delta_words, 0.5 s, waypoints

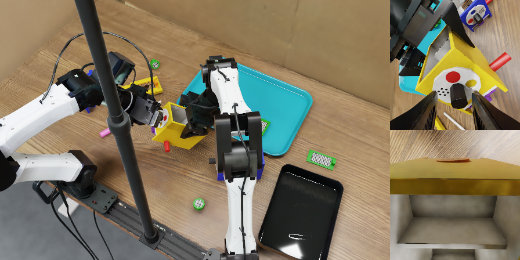R -45 916 641, -61 79 -8, 16 2 -99, 70. L -114 844 627, 65 74 16, -41 52 -75, 35. Camera 1067, -1 83 56, 100 1 0

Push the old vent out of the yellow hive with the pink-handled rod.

R right 7 down 5 cw 1 tipright 3 close 42 L left 37 down 2 away 31 tipnear 4 ccw 8 tipright 7 open 1
